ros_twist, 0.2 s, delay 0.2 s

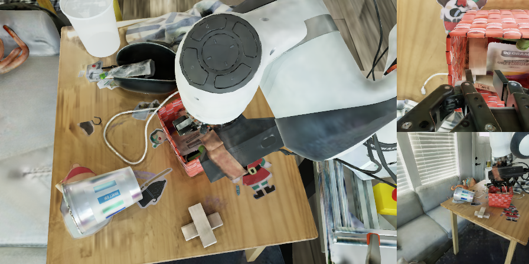R 408 91 89, 1 -33 -94, 85 50 -17, 32. Camera 414 391 625, 3 -45 -89, -100 -6 0

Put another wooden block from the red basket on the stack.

twist: {linear: {x: 0.000, y: -0.007, z: -0.025}, angular: {x: 0.02, y: -0.01, z: 0.01}}
gripper: {position: 0.031}
